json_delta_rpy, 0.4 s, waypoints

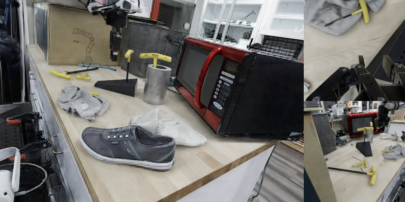R 471 9 169, 0 -1 -100, 31 95 -1, 36. Camera 141 -653 306, 60 71 -37, 79 -59 17

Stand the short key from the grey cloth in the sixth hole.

{"arm": {"position": {"x": -62.2, "y": 31.4, "z": -88.2}, "rotation": {"roll": 0.3, "pitch": 0.2, "yaw": 16.2}, "grip": 0.41}}
